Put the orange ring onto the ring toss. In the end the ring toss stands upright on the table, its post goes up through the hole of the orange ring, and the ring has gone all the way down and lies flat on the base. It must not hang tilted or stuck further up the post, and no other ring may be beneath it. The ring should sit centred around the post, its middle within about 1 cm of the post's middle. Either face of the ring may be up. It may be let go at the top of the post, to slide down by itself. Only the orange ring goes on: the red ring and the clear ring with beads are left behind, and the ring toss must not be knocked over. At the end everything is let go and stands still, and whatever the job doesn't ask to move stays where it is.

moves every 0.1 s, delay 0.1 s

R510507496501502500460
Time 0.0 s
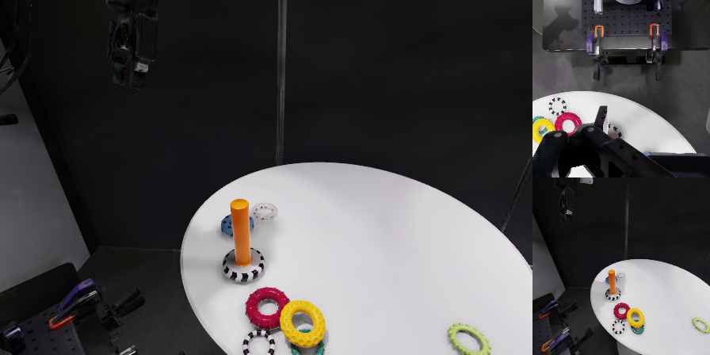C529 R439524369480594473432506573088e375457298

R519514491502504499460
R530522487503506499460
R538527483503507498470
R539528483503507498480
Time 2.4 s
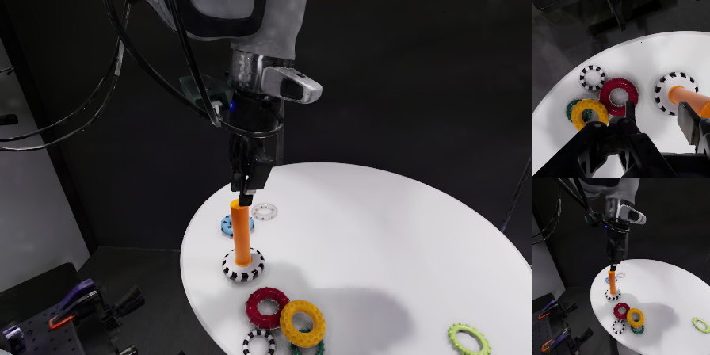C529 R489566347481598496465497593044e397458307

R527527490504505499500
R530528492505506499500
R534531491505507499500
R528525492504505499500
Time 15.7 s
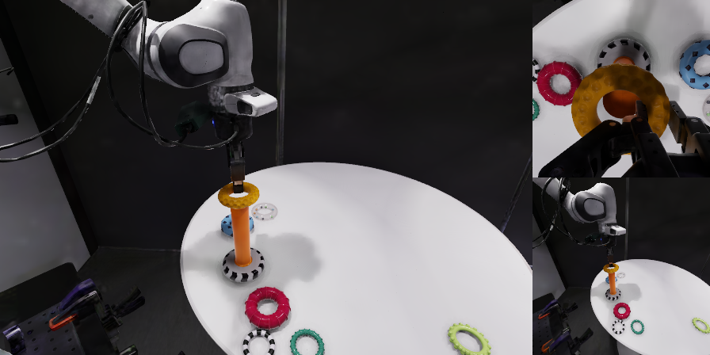C529 R482580382500600499484501599025e398460316

R498509499
R497507499
R497506499
R497504499
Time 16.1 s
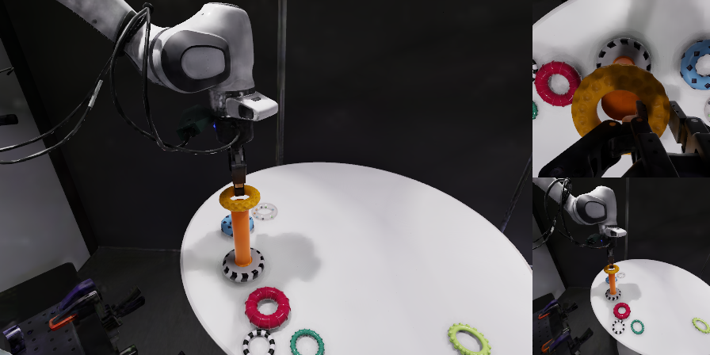C529 R482582382500600499484501599025e399460317

R497503499
R496503499
R496502499
R496502499
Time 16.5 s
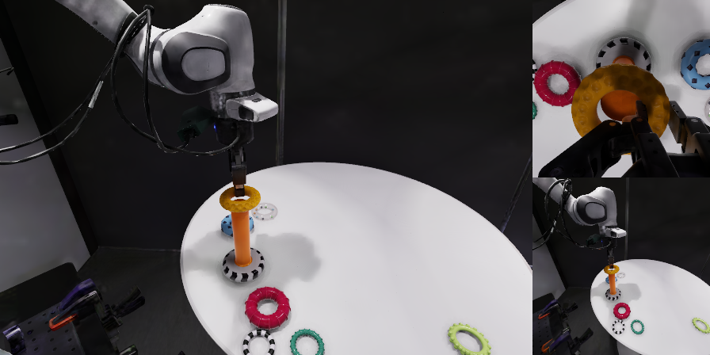C529 R482582382500600499484501599025e399460317

R496501499
R497499499
R498498500
R498497500
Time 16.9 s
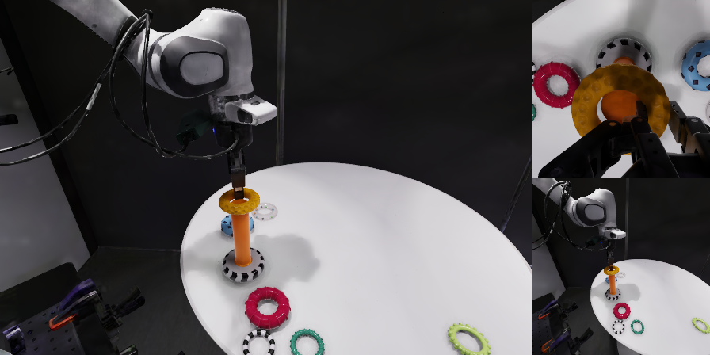C529 R482583382500600499484501599025e399460317

R498497500
R498497500
R498498500
hold
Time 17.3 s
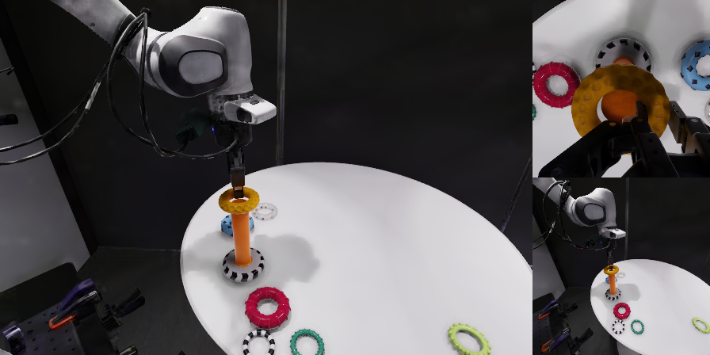C529 R482583382501600500484500599025e399460317

hold
hold
hold
hold
R500501500500500501519
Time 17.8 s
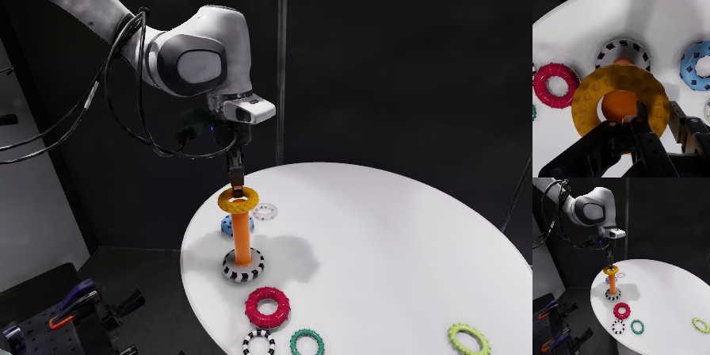C529 R481583381501600500484500599025e398460316

R500501500500500501519
R500501500500500501519
R501501499499500500511
R501501499
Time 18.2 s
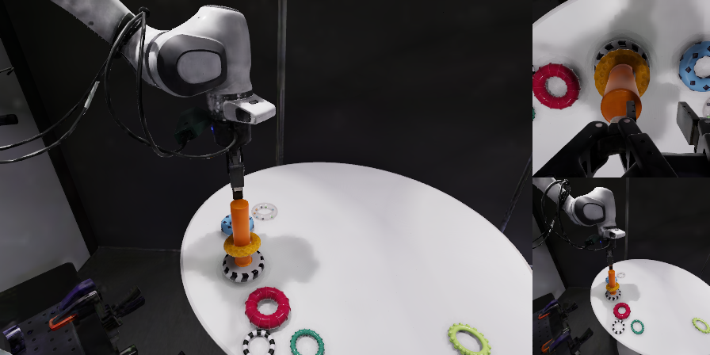C529 R481582382500600500484500599044e398460316

hold
hold
hold
hold
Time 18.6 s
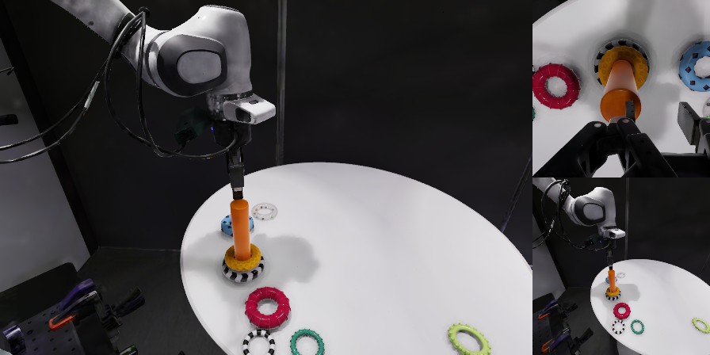C529 R481583382500600500484500599044e398460316

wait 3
R501491499
R501481500
R501462500
R501445501
R500440500
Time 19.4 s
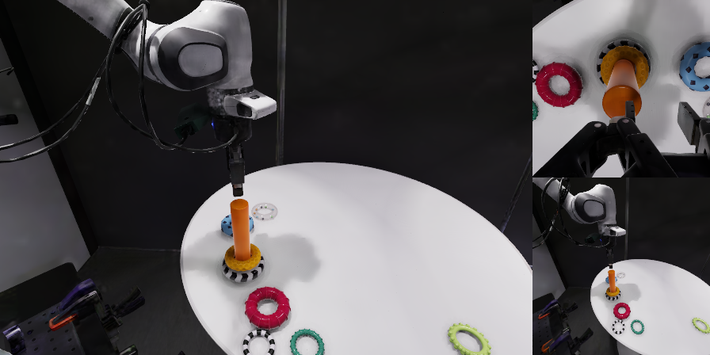C529 R482577382499600499484501599044e397459315

R499442500
R499461499
R499478499
R499491499
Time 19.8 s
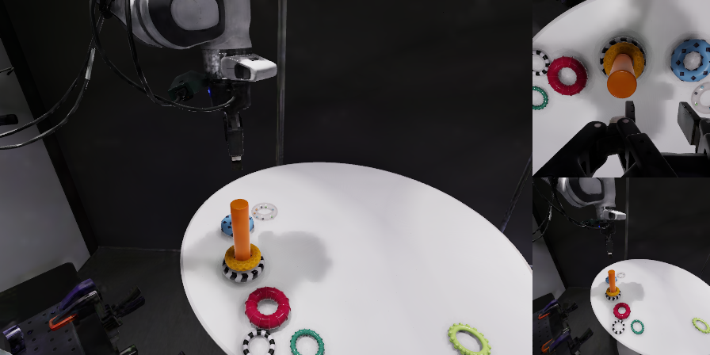C529 R482564382500600500483500599044e393458311

R500496500
R500497500
R501497501
R501497501
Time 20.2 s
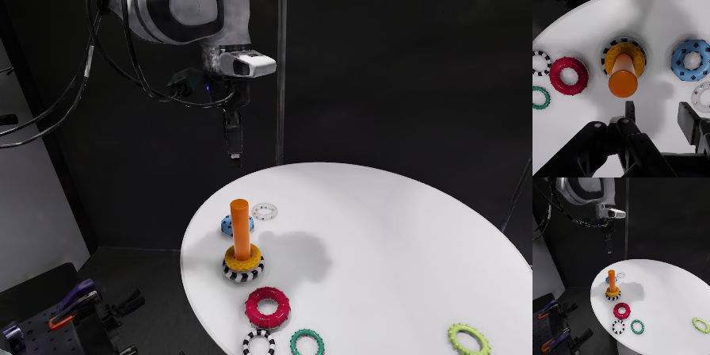C529 R481563381500600500484500599044e392458311

R500497501
R500498501
hold
hold
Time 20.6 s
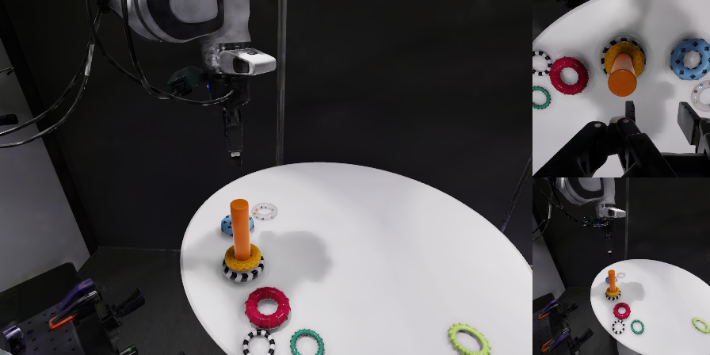C529 R481563382500600499485501599044e392458311

hold
hold
hold
hold
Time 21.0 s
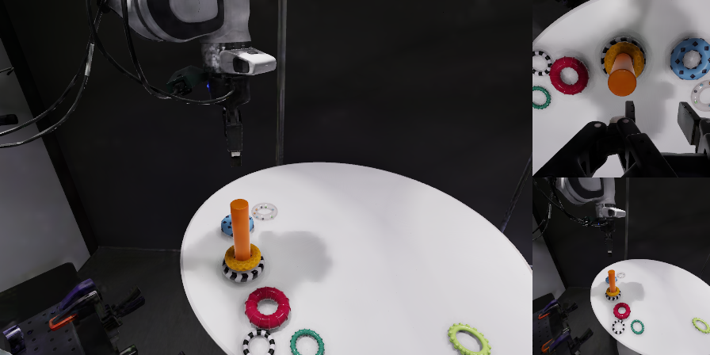C529 R482563382500600499485501599044e392458311

hold
hold
hold
hold
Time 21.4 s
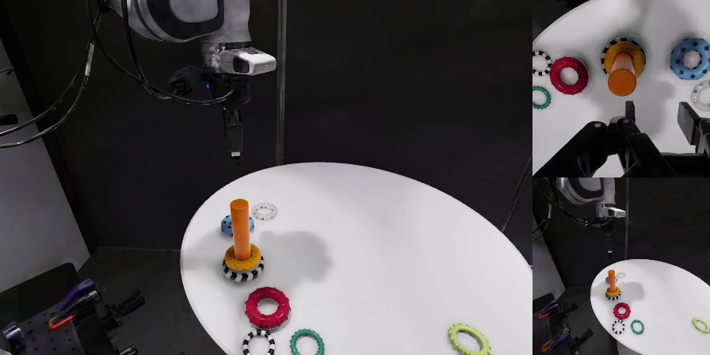C529 R482563382500600499485501599044e392458311

hold
hold
hold
hold
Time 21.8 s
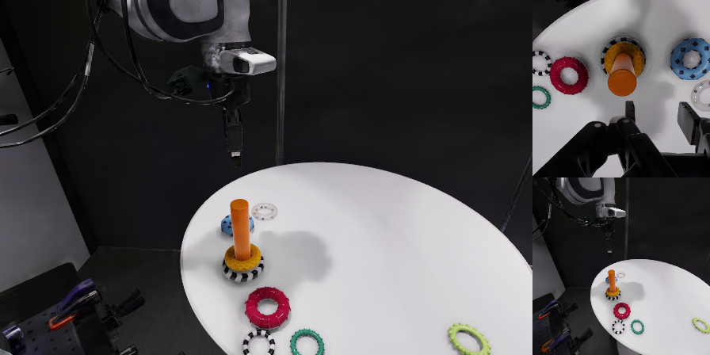C529 R482563382500600499485501599044e392458311

done
